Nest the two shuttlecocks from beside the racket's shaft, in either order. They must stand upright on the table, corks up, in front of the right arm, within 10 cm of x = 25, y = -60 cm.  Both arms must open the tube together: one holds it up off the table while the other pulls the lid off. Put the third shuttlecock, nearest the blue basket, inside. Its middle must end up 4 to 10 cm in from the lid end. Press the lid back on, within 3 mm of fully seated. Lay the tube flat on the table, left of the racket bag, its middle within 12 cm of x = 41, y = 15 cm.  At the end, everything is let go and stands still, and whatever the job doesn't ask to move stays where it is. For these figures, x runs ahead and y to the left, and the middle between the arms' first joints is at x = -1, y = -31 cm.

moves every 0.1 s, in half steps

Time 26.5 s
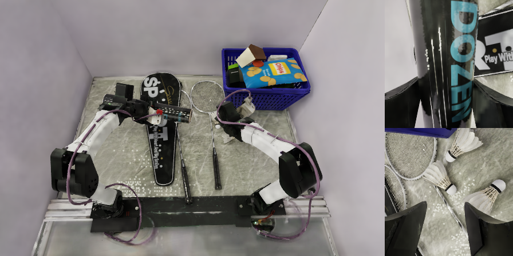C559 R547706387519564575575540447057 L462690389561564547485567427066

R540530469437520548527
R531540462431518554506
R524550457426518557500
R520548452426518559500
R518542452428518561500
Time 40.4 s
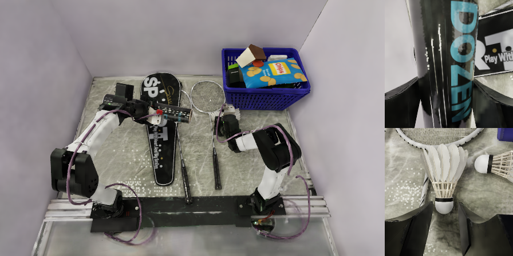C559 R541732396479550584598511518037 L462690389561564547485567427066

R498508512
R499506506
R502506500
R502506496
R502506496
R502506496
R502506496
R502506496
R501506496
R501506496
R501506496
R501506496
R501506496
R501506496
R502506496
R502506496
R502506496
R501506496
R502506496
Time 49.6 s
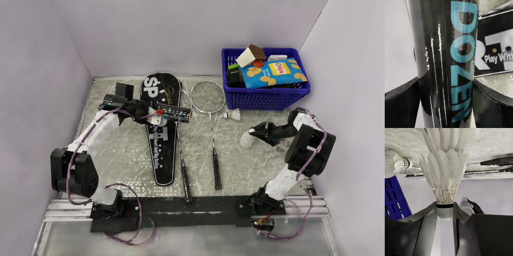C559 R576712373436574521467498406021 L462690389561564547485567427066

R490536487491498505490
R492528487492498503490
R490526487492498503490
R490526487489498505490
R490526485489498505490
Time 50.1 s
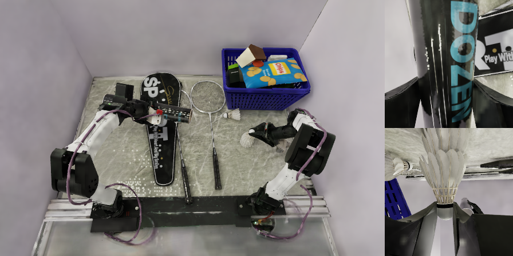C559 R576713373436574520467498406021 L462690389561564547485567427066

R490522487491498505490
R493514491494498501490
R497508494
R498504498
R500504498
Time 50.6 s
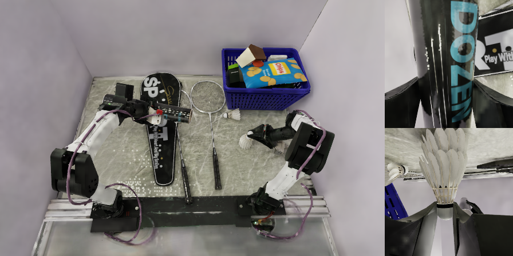C559 R574715371434573518468494405021 L462690389561564547485567427066

R502504498
R502504498
R502504498
R502504498
R502504498
R502504498
R502504498
R502502498
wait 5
R502500500500500500522
R500500500500500500522
R500500500500500500519
R500500500
R498494502
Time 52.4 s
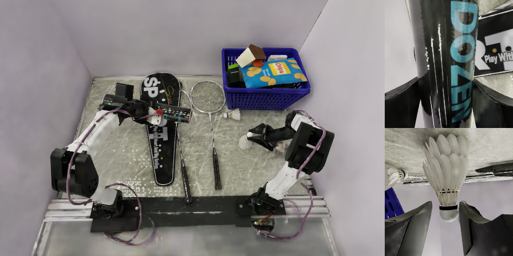C559 R575717371436575516469494405041 L462690389561564547485567427066

R496492501503502504500
R496492501503502506500
R496468503503502504500
R497442506503502504500
R485418506522492501540
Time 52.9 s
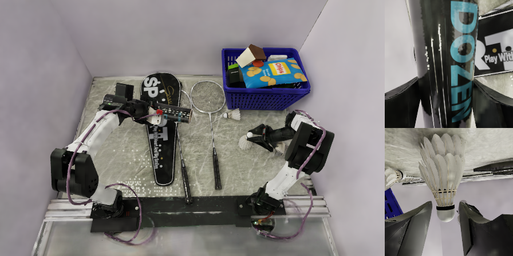C559 R574716370435575515469491405047 L462690389561564547485567427066

R475398509545484496540
R461402509568472491532
R449416508580464488506
R445440505584460487500
R447454507586458487500
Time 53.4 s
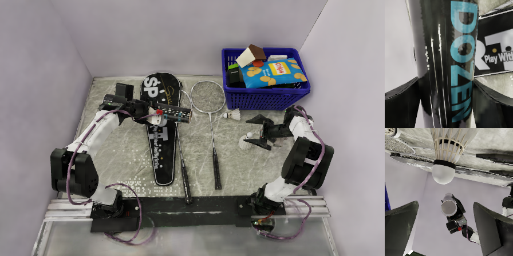C559 R567703369436572529484524404084 L462690389561564547485567427066

R450452514593458486500
R451446520599456484500
R451442520601456485500
R449440520603456483500
R449440518603456483500
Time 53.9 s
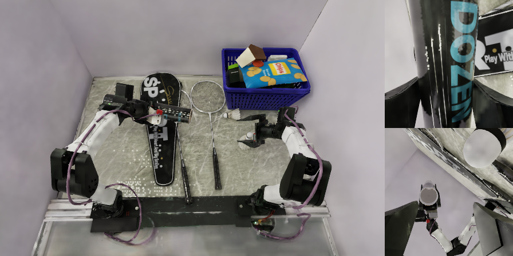C559 R558699368433561542507561421084 L462690389561564547485567427066

R449440518605456483500
R449440518605456483500
R449442518607456483500
R449444518607454483500
R448444515609454482500
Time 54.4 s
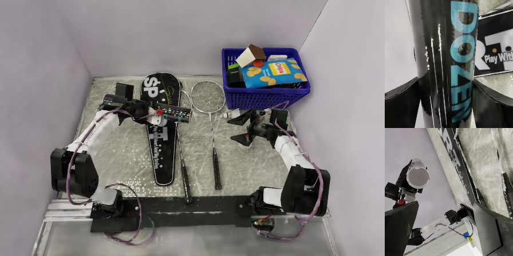C559 R547694368425543551529590467084 L462690389561564547485567427066

R448446515611456482500
R446446511613456482500
R448448510613456482500
R448446510615456483500
R448452510615456484500
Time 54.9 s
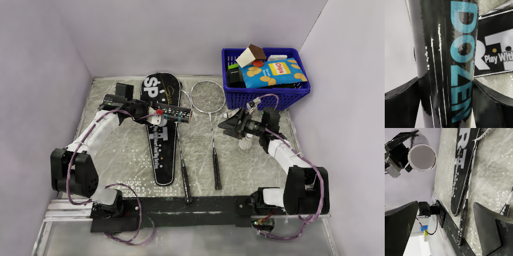C559 R537690368415524547538589524084 L462690389561564547485567427066

R449460508611456484500
R449466508609456484500
R449464506611458484500
R447464503613458486500
R447462505613458486500
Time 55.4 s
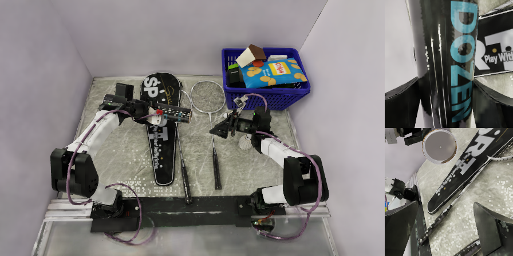C559 R527690367406512532532562572084 L462690389561564547485567427066

R443460507610458488500
R440458510608458490500
R433452520593462498500
R428454525578466504500
R449460524556478507500
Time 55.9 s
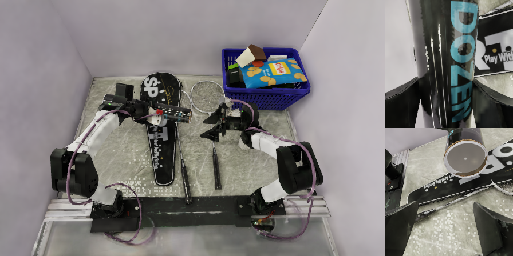C559 R515690367401508512513527595084 L462690389561564547485567427066

R471460520543486508500
R490456517535494507500
R494454515531496506500
R494456515528498506500
R496458516526498505500
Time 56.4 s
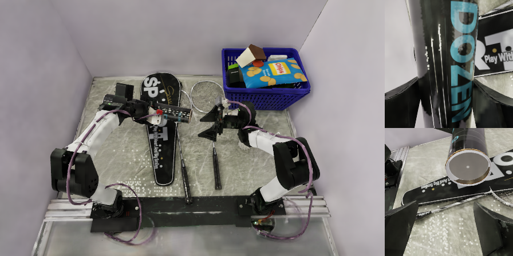C559 R513690368401507509510520597084 L462690389561564547485567427066

R496462514522498505500
R497474508516500504500
R500486502510500503500
R500494500
hold
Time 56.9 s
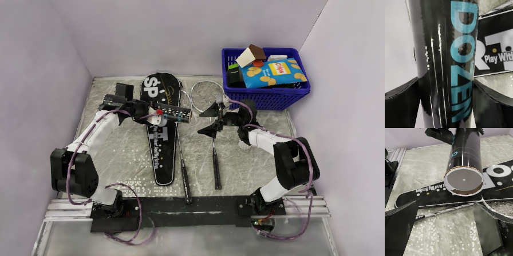C559 R513685370400503508508509599084 L462690389561564547485567427066

hold
R501504496
R502504496
R502504496
R501504496
R501504496
R500506498
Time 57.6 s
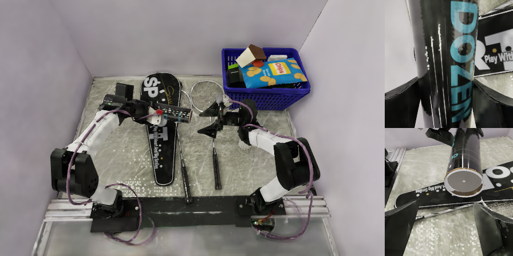C559 R513684370400503508508509599084 L462690389561564547485567427066

R500506498
R500506498
R500506498
R500504500
hold
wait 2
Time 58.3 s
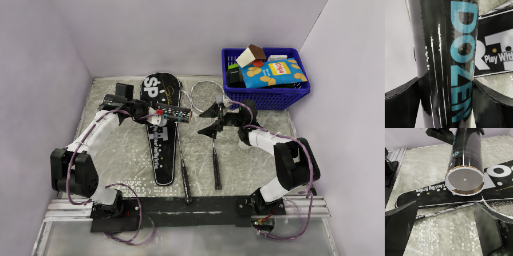C559 R513685369400503508508509599084 L462690389561564547485567427066

R488500498502498500460
R478500497508494503460
R474500499510492503460
R473500503512494504482
R477504509508496503488
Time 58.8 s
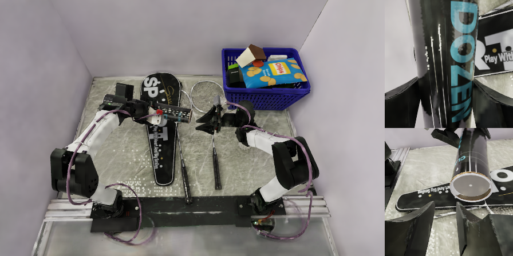C559 R510685367400502504505507600030 L462690389561564547485567427066

R476502511508496503500
R476500513508496503500
R476496515510496503500
R480492516510496503500
R486488516510498503500
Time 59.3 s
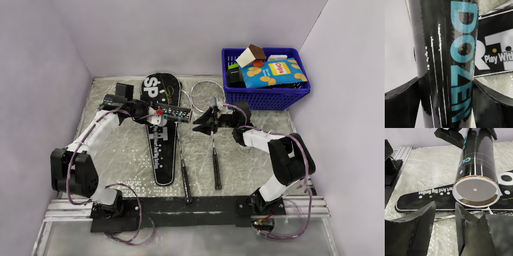C559 R506686367400501501501505600029 L462690389561564547485567427066

R490490517508500501500
R492490515506500501500
R492492515506500501500
R492494513
R495498511
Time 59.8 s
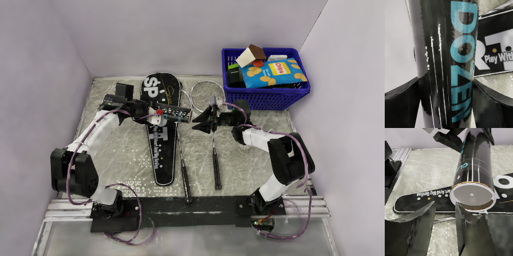C559 R506685368400500501501503600029 L462690389561564547485567427066

R497502508
R499502504
hold
hold
hold
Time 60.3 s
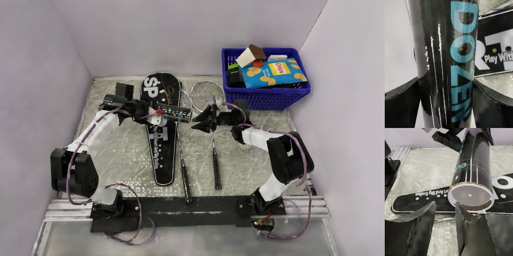C559 R505685369400500501501503600029 L462690389561564547485567427066

R496498503
R489496505502498502500
R483496506
R481500506502496500500
R483496504502496502500
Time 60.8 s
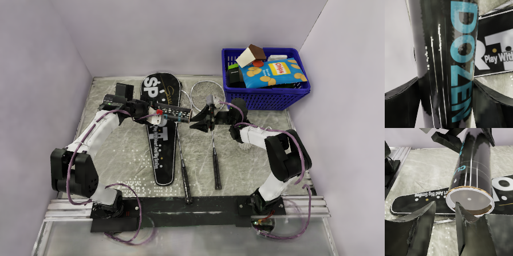C559 R503685369400500499499502600029 L462690389561564547485567427066

R485494504
R492498503
R494498501
R498494500500498502472
R498492500502498502472
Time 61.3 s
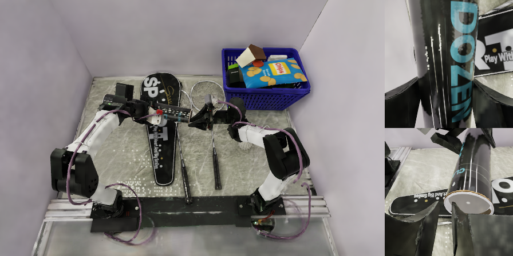C559 R502686370400500498498502600018 L462690389560565547485567427066

R498492500502500502483
R498494500502500502494
R498494500502500500494
R498494498502498500494
R502494498 L489500505499496504490
R506494497500500500494 L481502508499492506490
R512494498500502500494 L468504512501488508490
R519494496500504500494 L454504516500482512490
R525494495500506500494 L441506521502478514490
R529496494500508500494 L428508523502474518490
R538494489500510500494 L418508526503470521490
R546496488500512500494 L407508530503466525490
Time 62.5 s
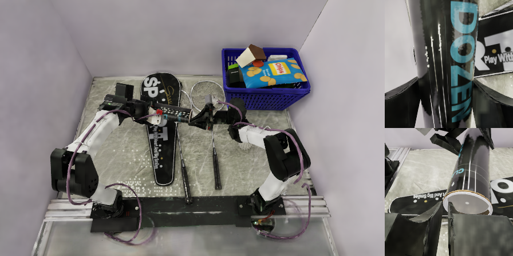C559 R502685369400500500500501600007 L463690389562564546486567427066

R558498487498512500494 L403510530503464525490
R564502490498512500494 L397510533504462529490
R568506491496512499494 L393512535504460531490
R565508494494512499494 L387512536504458533490
R563508496494512497494 L380514539506456533490
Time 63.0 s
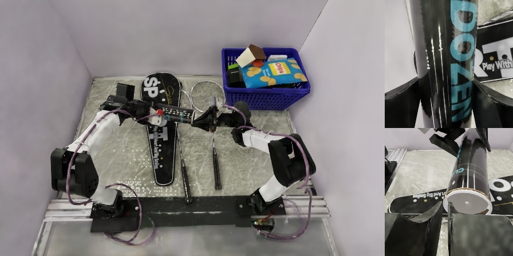C559 R506684368400499504504499600006 L464690388564563544486566426066

R563508496492512497495 L376514541506456535490
R555508493492510497500 L393510535506462531490
R535512480492504497500 L456504514504484519490
R525520477490502497500 L487500506503494510490
R523520481490502497496 L496500503501498506490
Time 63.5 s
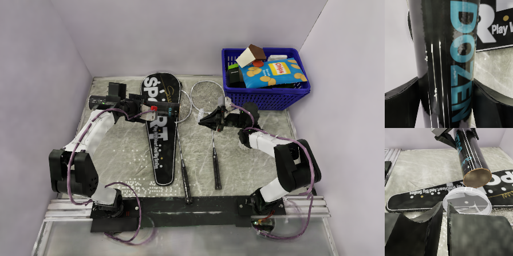C559 R513682369401498510510498599006 L448692393543570557492566425066

R520518484490502497496
R516516486492500497496 L506498501
R516516486492500497496 L506498501
R514516486492500497496 L504498501
R516516486492500497496
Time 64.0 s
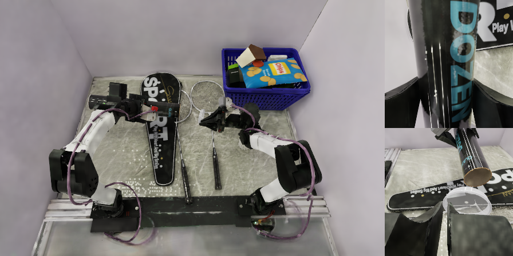C559 R514683369401499511511499599006 L448692393543570557491566426066

R512514487492500499496
R507510491
R502506496
hold
hold
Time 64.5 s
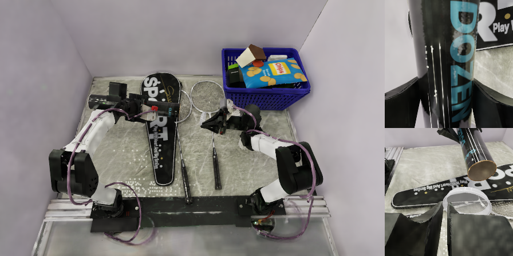C559 R515685367401500510510502599006 L448692394543570557491566426066

hold
hold
R516504498499504496496 L515500494499504494490
R535510494495506493496 L530500488499508492490
R540520489490510487496 L543498481498512488490
